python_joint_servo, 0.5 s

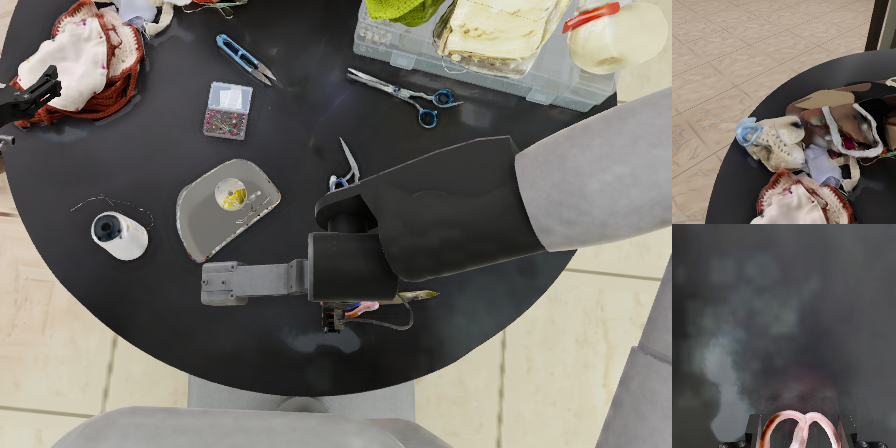R joints 105 19 -127 -125 108 52 -19, 215 -44 41, 0 1 -100, 100 -3 0, 53. L joints 19 49 -13 -126 -59 47 13, 457 318 154, 82 -12 -56, -15 -99 -1, 70. Camera 141 -15 841, 20 -4 -98, 0 -100 4
right.servo_j([1.841, 0.328, -2.216, -2.179, 1.883, 0.901, -0.333])
right.gripper.move(0.053)
left.servo_j([0.331, 0.848, -0.220, -2.192, -1.024, 0.812, 0.231])
left.gripper.move(0.070)

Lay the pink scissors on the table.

right.servo_j([1.805, 0.305, -2.257, -2.156, 1.862, 0.862, -0.350])
right.gripper.move(0.011)
